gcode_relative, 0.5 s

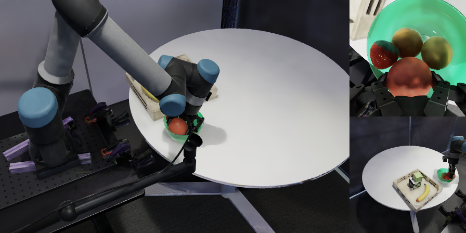R 438 -92 77, -29 17 -94, 58 -76 -31, 65. Camera -17 -952 1096, 32 63 -70, 89 -46 -1

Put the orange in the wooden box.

G91 G1 X16.8 Y-1.0 Z48.4 A0.0 B0.0 C0.0 S25.5
